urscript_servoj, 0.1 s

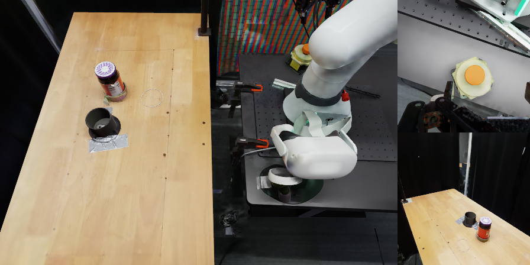R joints -48 -25 -41 -158 -22 111 -2, -18 -258 174, -14 40 -91, 93 36 2, 88. Camera 326 498 761, 3 -46 -89, -100 -8 1
servoj([-0.8456, -0.4424, -0.7175, -2.7540, -0.3846, 1.9455, -0.0282])
rq_move(0)

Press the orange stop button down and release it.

servoj([-0.8449, -0.4330, -0.7156, -2.7514, -0.3846, 1.9458, -0.0278])
rq_move(1)
